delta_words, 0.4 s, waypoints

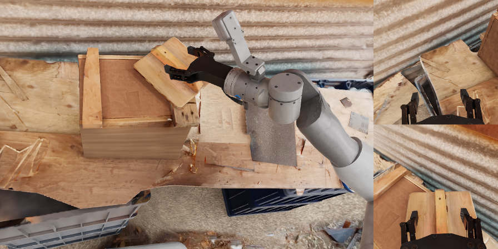R 153 590 431, -64 52 57, 66 0 75, 72. L -285 664 294, 19 58 79, 97 2 -25, 72. Camera 871, 25 88 41, 96 -27 0

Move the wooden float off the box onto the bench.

R right 2 down 27 tipnear 1 tipright 1 close 40
